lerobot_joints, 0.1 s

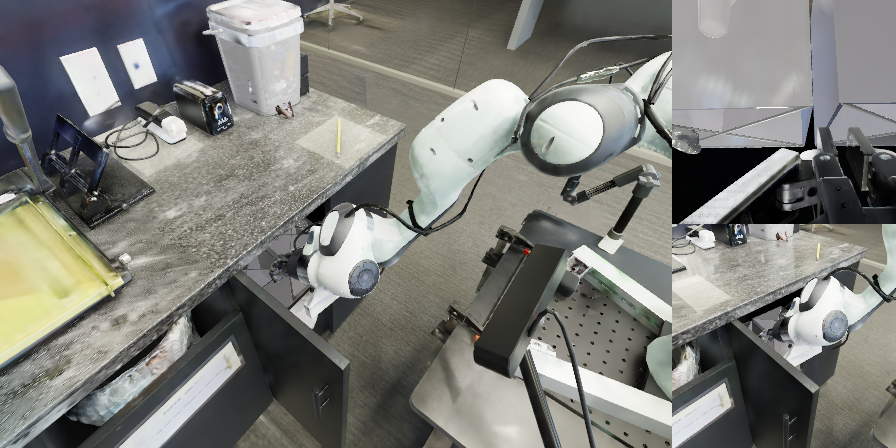R joints -2 79 26 -72 -144 145 131, 769 218 179, 81 -5 -59, 6 100 0, 12. Camera 278 548 909, 46 -52 -72, -74 -67 0
{"j1.pos": -2.0, "j2.pos": 78.9, "j3.pos": 25.5, "j4.pos": -71.9, "j5.pos": -144.2, "j6.pos": 145.4, "j7.pos": 131.4, "grip.pos": 15}

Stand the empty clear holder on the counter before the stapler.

{"j1.pos": -1.7, "j2.pos": 81.1, "j3.pos": 25.6, "j4.pos": -68.4, "j5.pos": -142.6, "j6.pos": 146.4, "j7.pos": 129.8, "grip.pos": 14}
